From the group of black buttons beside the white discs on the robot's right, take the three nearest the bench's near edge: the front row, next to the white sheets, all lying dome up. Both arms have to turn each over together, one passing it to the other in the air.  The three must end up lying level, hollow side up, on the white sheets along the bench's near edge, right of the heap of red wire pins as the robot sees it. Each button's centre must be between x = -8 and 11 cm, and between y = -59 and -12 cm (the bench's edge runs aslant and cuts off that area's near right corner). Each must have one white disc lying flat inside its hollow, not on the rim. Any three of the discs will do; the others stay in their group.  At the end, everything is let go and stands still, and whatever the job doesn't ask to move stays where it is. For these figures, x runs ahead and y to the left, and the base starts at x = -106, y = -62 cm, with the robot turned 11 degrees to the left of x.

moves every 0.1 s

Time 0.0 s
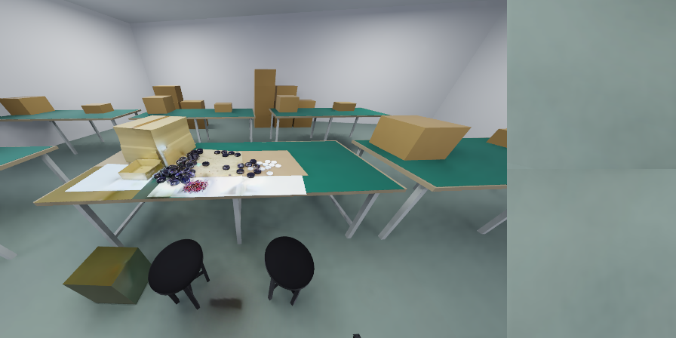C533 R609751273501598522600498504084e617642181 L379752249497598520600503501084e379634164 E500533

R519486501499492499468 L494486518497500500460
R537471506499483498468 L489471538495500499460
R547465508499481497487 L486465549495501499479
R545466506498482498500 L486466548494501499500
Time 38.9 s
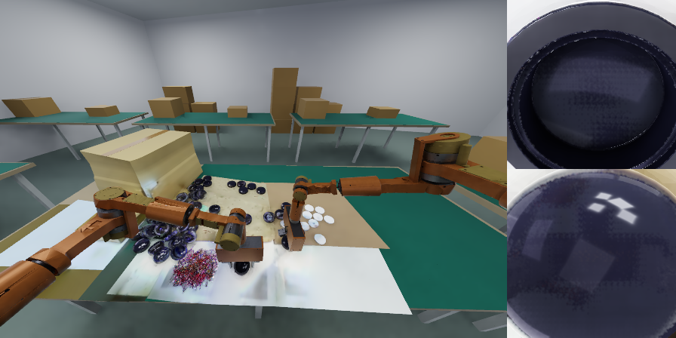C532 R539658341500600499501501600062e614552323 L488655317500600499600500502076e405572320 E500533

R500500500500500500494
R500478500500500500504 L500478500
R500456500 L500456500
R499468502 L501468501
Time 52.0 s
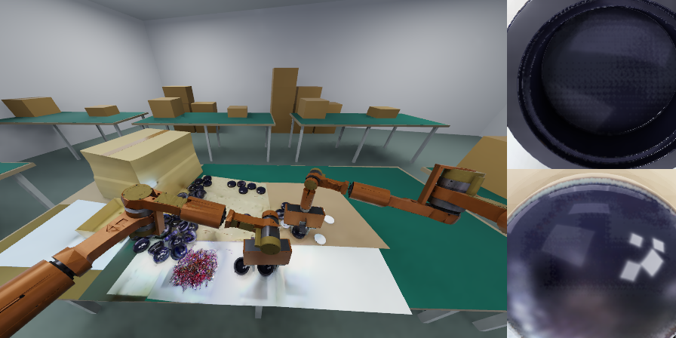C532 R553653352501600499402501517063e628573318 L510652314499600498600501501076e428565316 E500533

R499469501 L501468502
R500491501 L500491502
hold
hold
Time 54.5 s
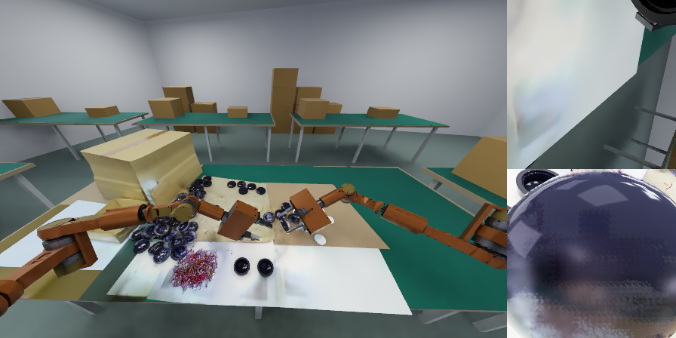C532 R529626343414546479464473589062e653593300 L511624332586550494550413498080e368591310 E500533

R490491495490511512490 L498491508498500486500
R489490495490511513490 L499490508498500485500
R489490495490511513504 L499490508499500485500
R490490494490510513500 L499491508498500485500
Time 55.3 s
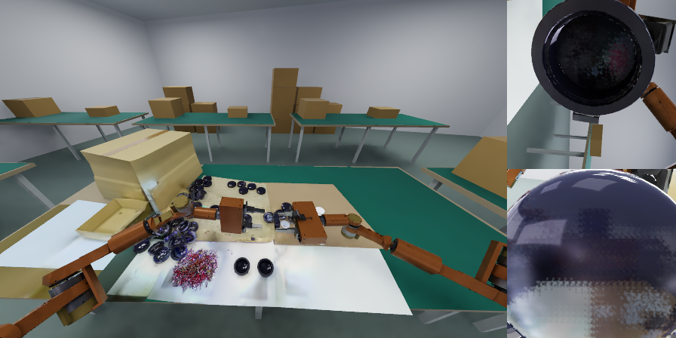C532 R520616339400505504504498600062e657611282 L509614341600504492504400500080e371617293 E500533

R494495496494506508490 L500494504499500492500
R498500498
R500500501500500500504
hold
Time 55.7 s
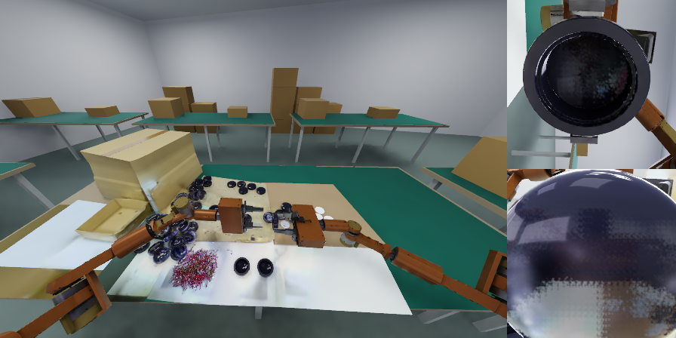C532 R519616338400500507507501600062e656616279 L508614341600500492500400501080e373621291 E500533

R500499500500500500490
hold
R500500500500500500504
L505501498
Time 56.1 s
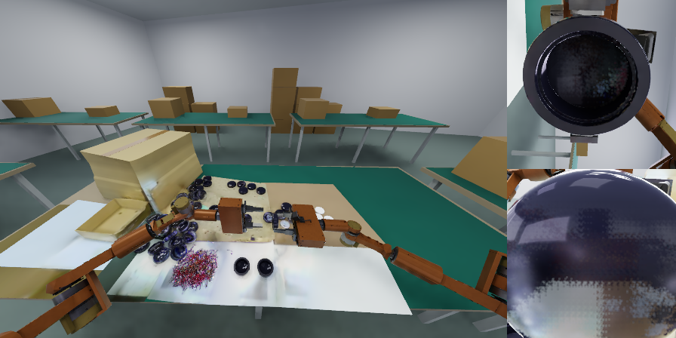C532 R519615338400500507507501600062e656616279 L509614341600500493500400501080e374621291 E500533

R500499500500500500490 L510502495
L513502494
R500500500500500500504 L513502494
L513501495
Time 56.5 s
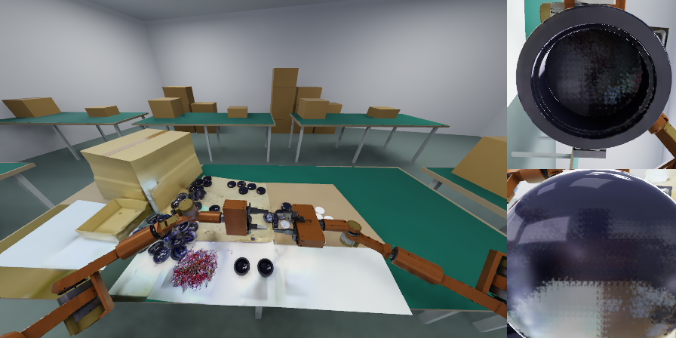C532 R519615338400500507507501600062e656615279 L514615339600500493500400501080e377621291 E500533

R500500500500500500490 L513501496
L513501497
R500499500500500500504 L513500498
L512500499
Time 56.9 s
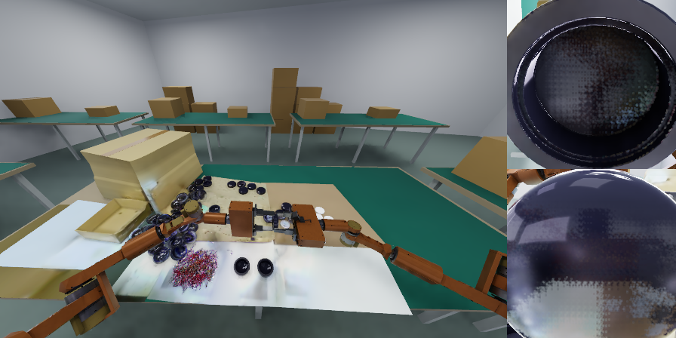C532 R519615338400500507507501600062e656615279 L518615338600500492500400501080e380622291 E500533

R500500500500500500490 L511499499
L506500500500500500475
R500500500500500500504 L502500500500500500475
L500500500500500500491
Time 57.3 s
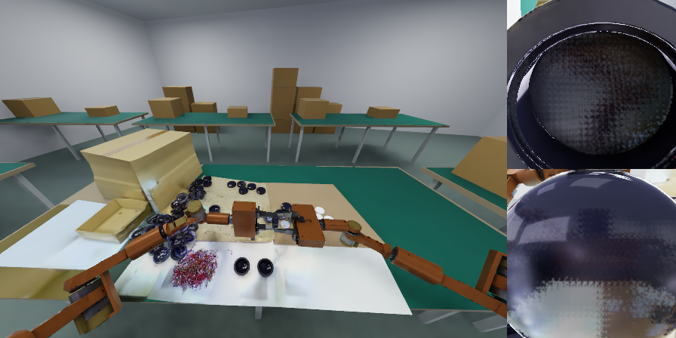C532 R519615338400500508508501600062e656615279 L521615338600500492500400501062e382622292 E500533

R500499500500500500490 L500499500500500500494
L500499500500500500494
R500500500500500500504 L500500500500500500494
R500500500500500500517 L499500500500500500504
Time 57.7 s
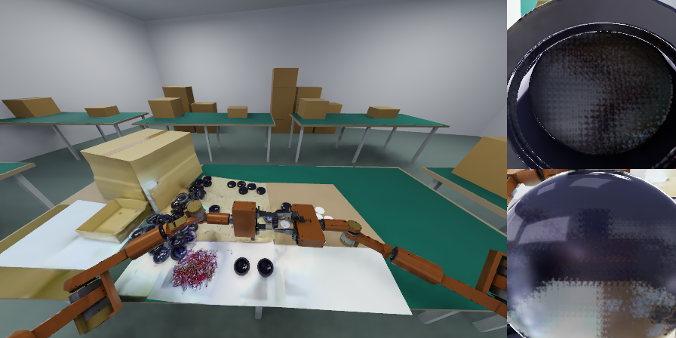C532 R519615338400500508508501600068e657615279 L521615338600500492500400501062e382621292 E500533

R501500500500500500517
R507501499500500495506 L497502500500500503500
R512502499500499491500 L496504500500500506500
R514502500501499490500 L495504501501500507500
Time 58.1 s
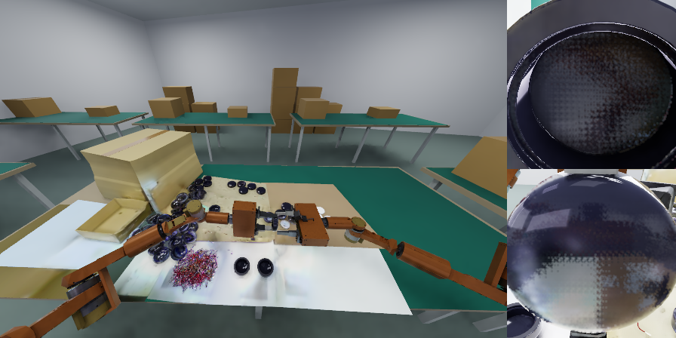C532 R522616338401508507507501600079e661609281 L521616337600505492506400502062e380619294 E500533

R514503500500500490500 L495504501501500507500
R514503500500500489500 L496505500501500509500
R514503501500500489500 L497506499501500510500
R513504502500499489500 L499506498501499510500
